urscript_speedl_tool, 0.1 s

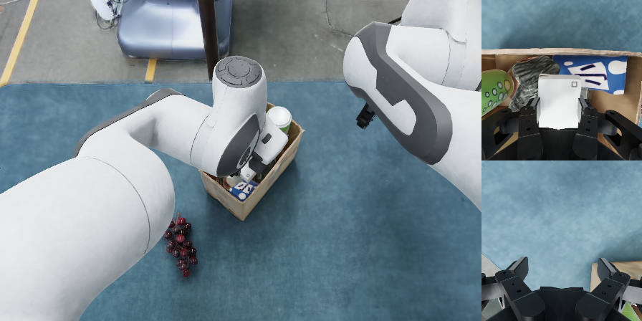R 282 646 389, 0 100 0, -67 0 -75, 85. L 5 747 313, 3 100 -2, -64 0 -77, 42. Camera 885, 0 92 39, 100 0 0

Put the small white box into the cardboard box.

speedl(in_tool([0.000, 0.000, 0.000, 0.00, 0.00, 0.00]), a=5) # right
rq_move(0) # right
speedl(in_tool([0.000, 0.000, 0.025, 0.00, 0.00, 0.00]), a=5) # left
rq_move(248) # left
